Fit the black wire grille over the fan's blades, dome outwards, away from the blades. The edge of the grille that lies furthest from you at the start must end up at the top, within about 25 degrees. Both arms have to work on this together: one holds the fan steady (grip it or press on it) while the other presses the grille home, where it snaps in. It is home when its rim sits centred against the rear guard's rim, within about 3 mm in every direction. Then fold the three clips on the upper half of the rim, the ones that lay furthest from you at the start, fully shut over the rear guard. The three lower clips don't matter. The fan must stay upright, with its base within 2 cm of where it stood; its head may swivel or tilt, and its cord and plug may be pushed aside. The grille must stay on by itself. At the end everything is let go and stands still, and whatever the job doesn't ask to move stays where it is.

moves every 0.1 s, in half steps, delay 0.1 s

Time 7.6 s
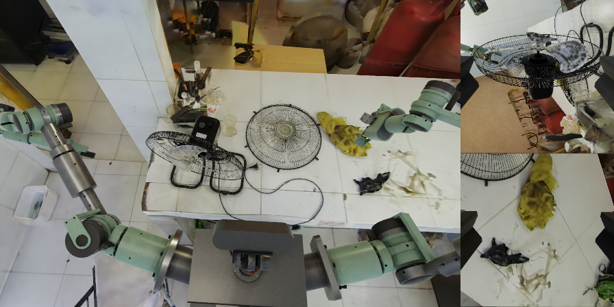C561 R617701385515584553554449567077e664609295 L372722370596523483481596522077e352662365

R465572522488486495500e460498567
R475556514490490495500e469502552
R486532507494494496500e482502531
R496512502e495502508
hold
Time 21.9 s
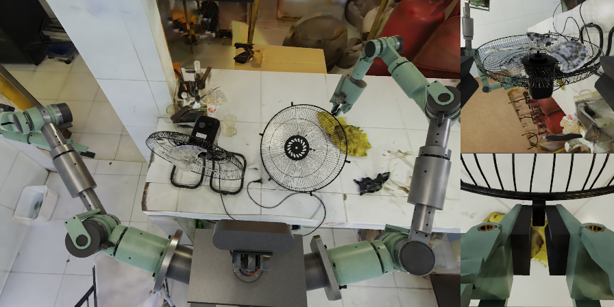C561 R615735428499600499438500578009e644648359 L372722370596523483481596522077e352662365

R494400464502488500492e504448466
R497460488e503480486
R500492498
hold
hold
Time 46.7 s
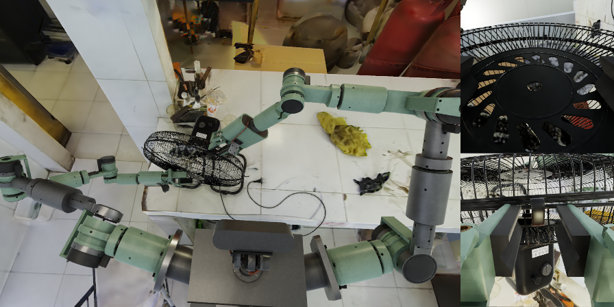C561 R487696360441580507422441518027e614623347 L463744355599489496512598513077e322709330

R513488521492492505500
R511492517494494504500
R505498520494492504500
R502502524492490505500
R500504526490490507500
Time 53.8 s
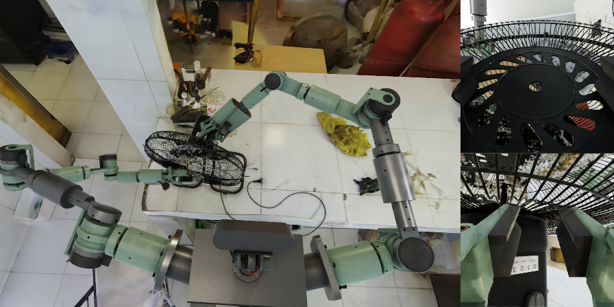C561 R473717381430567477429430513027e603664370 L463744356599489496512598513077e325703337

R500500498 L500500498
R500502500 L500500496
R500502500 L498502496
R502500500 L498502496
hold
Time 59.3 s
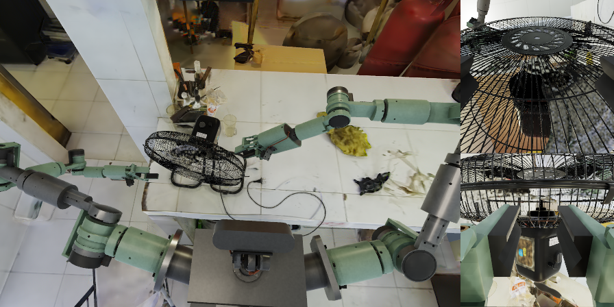C561 R508703360427568508433427510027e646632347 L426748361599489492512598514077e321692332

R502500496506504502500
R502498496504504504500
R502498498504502504500
R502500498504504502500
R502500496
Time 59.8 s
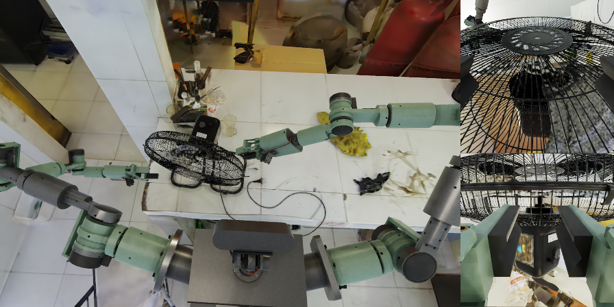C561 R509703359426566514435425509027e646627343 L426748361599489492512598514077e321692332

R500498498504502502500
R500500498504504504500
R502500498
R502500496504502502500
R500498498504504502500e492474476
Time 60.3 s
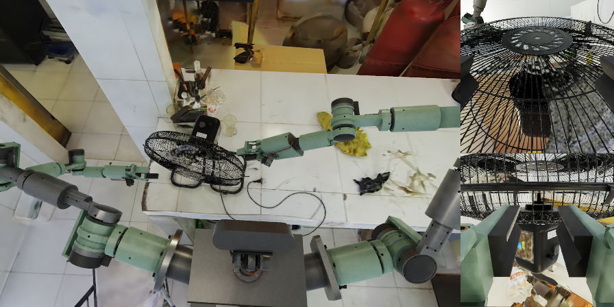C561 R509703358425564518436424508027e646623340 L426748361599489492512598514077e321692332

R500498496504502502500
R502500496504502504500
hold
hold
Re495492492
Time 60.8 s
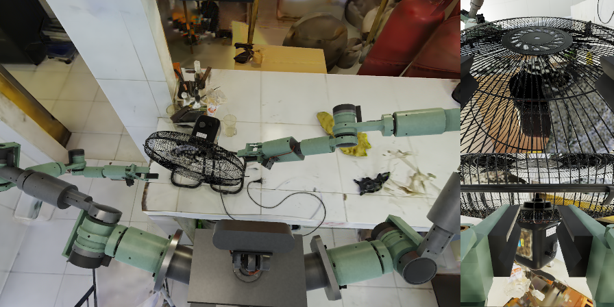C561 R510703357425562521437422507027e644619335 L426748361599489492512598514077e321692332

Re495492492
hold
hold
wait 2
L496500502e500500500
L487500509500500502500e498498496
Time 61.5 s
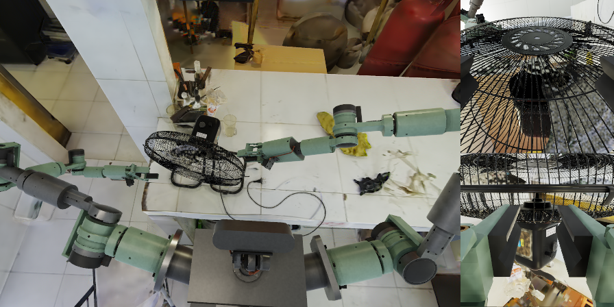C561 R510703357425562521438422507027e644618335 L426748361599489492512598514077e321691332

L473502518500496504500e495492490
L457502523502492506500e493486486
L446502528502490506500e491482483
L436500532503490508500e491478483
L428498535503492512500e493472484
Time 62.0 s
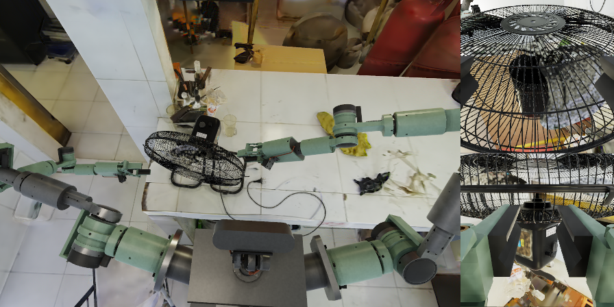C561 R510703357425562521438422507027e644618335 L414748368600494498506598517077e320687329

L422494535503492514500e493466486
L422488533505492514500e497462490
L424484531505496514500e500462498
L430480531503500516500e504462506
L440474532505502516500e507460516
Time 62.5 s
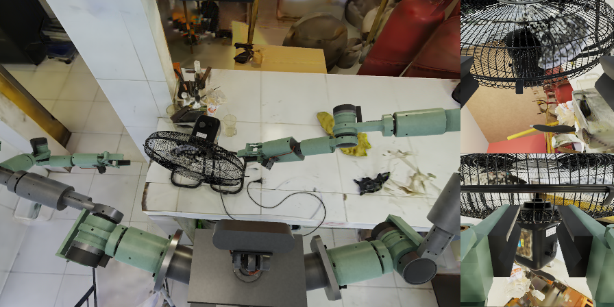C561 R510703357425562521438422507027e644618335 L395745376600506503494598520077e319679327

L456470529505508514500e514462529
L465480522501512514500e521466543
L481488515497516512500e523476549
L497486516499516508500e525486550
L511490513498518506500e527496552
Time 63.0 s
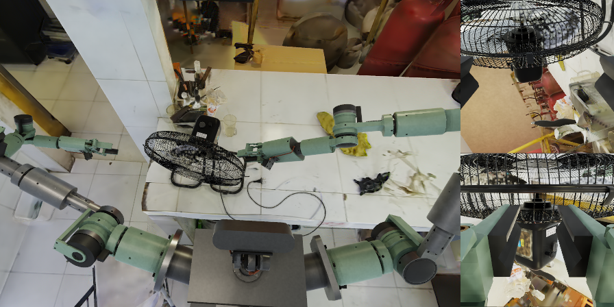C561 R510703357425562521438422507027e644618335 L387737384598517494485596525077e324672336

L521496509496520502500e530508554
L528500506494522500500e530518556
L534508502492520499500e529526552
L536512498494518494500e527532546
L536512494492518493500e525538541
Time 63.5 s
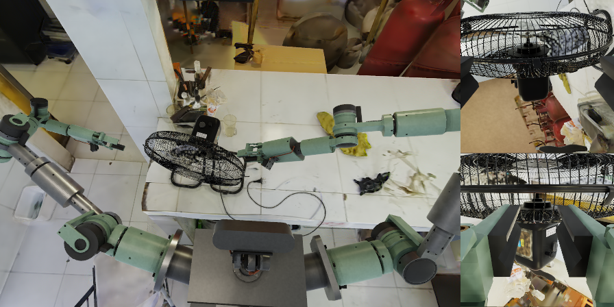C561 R510703357425562521438422507027e644618335 L395737386595516473490597524077e332676350

L536514492492516493500e522538535
L529514490494512492500e518534527
L521512491494510494500e513530519
L518508493496508496500e511524513
L510506495e506514508
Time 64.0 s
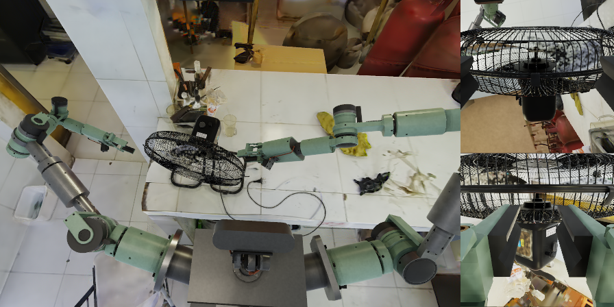C561 R510703357425562521438422507027e644618335 L401739384592509463498598519077e336683357

L504502498e502506504
hold
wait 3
L512498501500498500500
L522496505500496500500
L526496504500494502500
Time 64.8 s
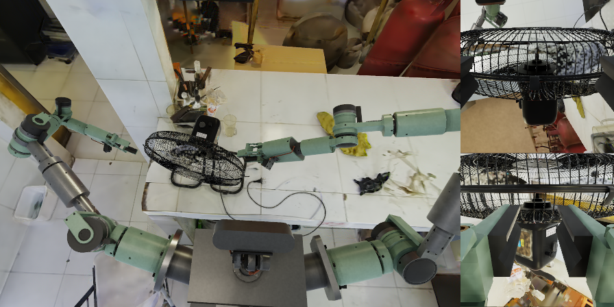C561 R510703357425562521438422507027e644618335 L404739384592508462499598518077e336683357

L526496504
L526494504502496502500
L516496503
L518494503500496500500
L524496502500496502500
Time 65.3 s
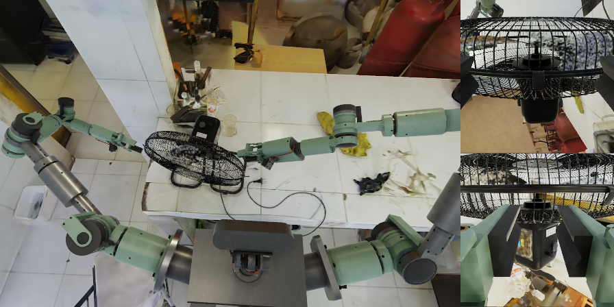C561 R510703357425562521438422507027e644618335 L410738385594510466497598519077e335680355

L526494502502496502500
L526494504502494502500
L526494504500494502500
L516494503
L506486498502498506500
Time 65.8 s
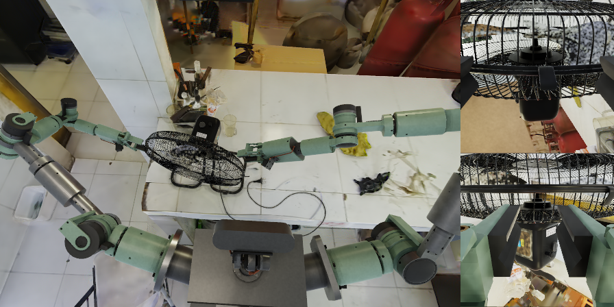C561 R510703357425562521438422507027e644618335 L417737385595511470494598519077e333676352

L504478496505498514500
L506470498507498514500
L506472498507498512500
L506474498507498512500
L506472496507498514500
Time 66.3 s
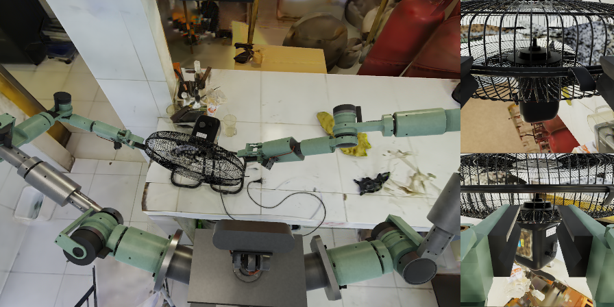C561 R510703357425562521438422507027e644618335 L418732384593523473482596522077e329667345

L506470496507498514500
L506472498505498512500e521428491
L508474495505498512500e532418494
L510474493505498514500
L510472495505498516500
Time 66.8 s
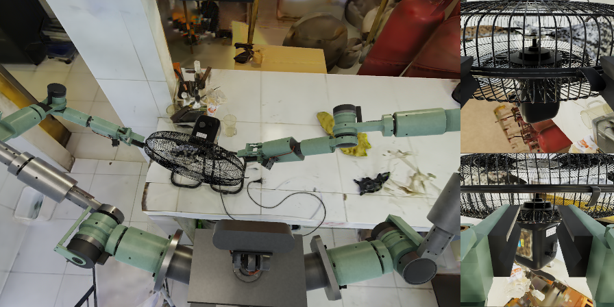C561 R510703357425562521438422507027e644618335 L419726382590536476470592526077e333651340

L508476495505498514500
L510478493505498512500
L510476493505496514500
L510474493505496514500e547426481
L510478495505498512500e547436485
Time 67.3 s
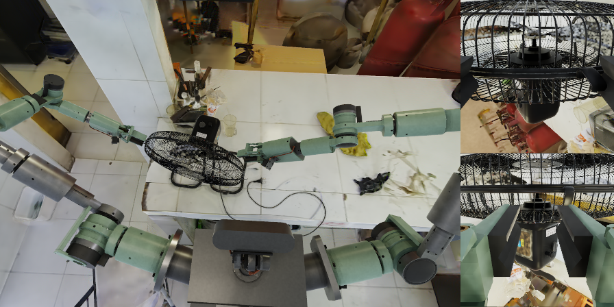C561 R510703357425562521438422507027e644618335 L422719381585548480458586529077e340636335

L494490496502500504500
L478498497500502496500
L474502500498502494500
L476504498498502494500
L478502497
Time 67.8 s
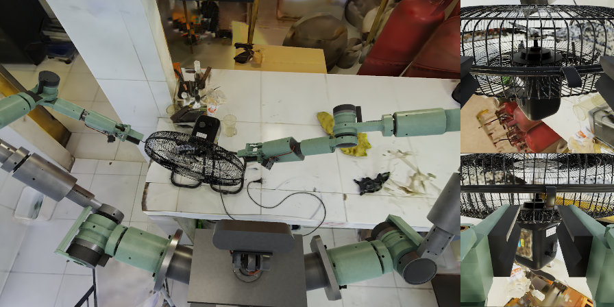C561 R510703357425562521438422507027e644618335 L419717380585549480458586530077e342631333

L482502499498500496500
L484500499498502496485
L486498497498504498485
L486498497498504500488
L488498499
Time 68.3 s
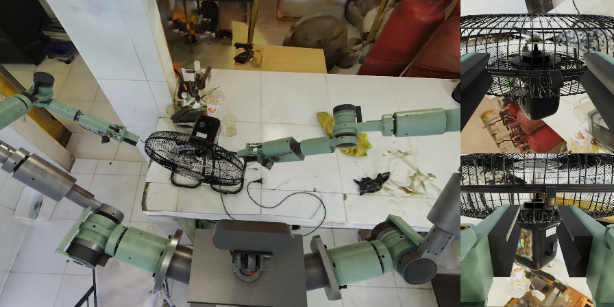C561 R510703357425562521438422507027e644618335 L414717379586546478460587529060e340635334

L494498500
L494498498498502500492
L490498499498502500492
L490498499500502500493e506496508
L492498499e508496507
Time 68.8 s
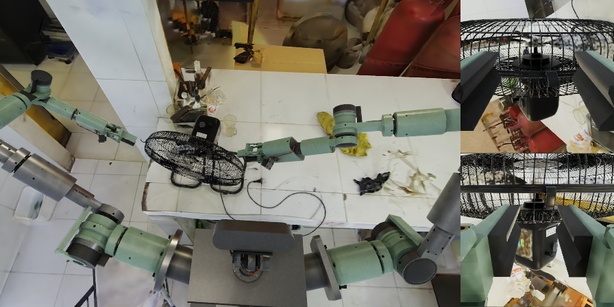C561 R510703357425562521438422507027e644618335 L411717379585546475461587529050e340635335

L494498500498502500500
L494498500
L496498498
L496498498500502500490
L496498500500502500490
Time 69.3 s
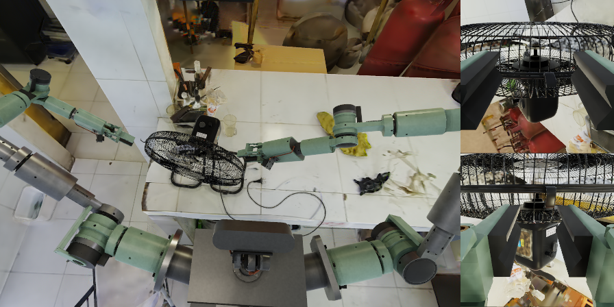C561 R510703357425562521438422507027e644618335 L410716379585546474461588529049e341635336

L496498500498502500492
L496500498
L494500498
L494498500
L496498500
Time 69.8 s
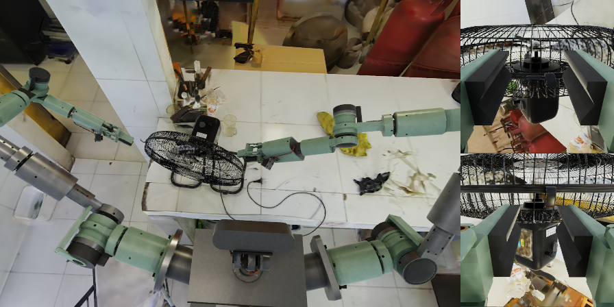C561 R510703357425562521438422507027e644618335 L409716379585546473461588528039e341636337

L496500498
L496500498500502502500
L496498500
L496498500
L496500500498502500500
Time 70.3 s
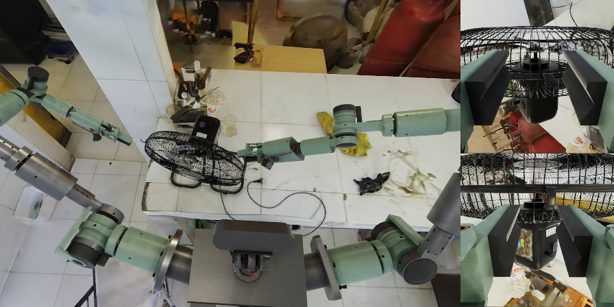C561 R510703357425562521438422507027e644618335 L407715379584546472461588529039e341636337

hold
hold
hold
hold
R492500501500502496492 L508508499500500496488
